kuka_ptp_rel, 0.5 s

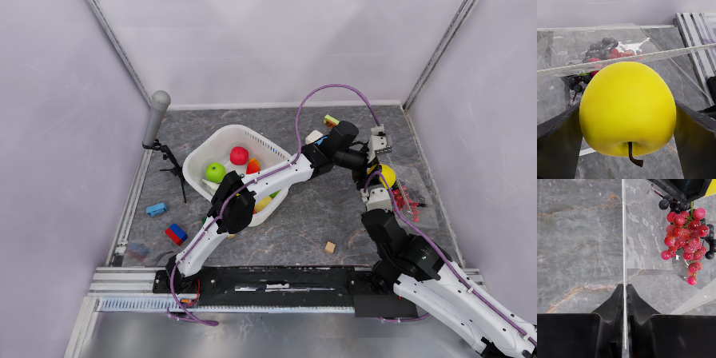R joints 43 25 28 -51 42 10, 172 -291 122, 82 -15 -55, 8 -92 38, 2. L joints -56 138 126 -8 42 7, 270 -295 193, -16 -95 -26, -98 13 13, 73. Camera -112 15 853, 50 3 -87, 1 -100 -3

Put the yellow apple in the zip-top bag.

R: PTP_REL {A1 0.00, A2 0.00, A3 0.00, A4 0.19, A5 0.45, A6 0.43}
R: GRIP(0.0)
L: PTP_REL {A1 -0.76, A2 2.98, A3 2.61, A4 0.42, A5 -0.63, A6 -0.09}
L: GRIP(33.1)
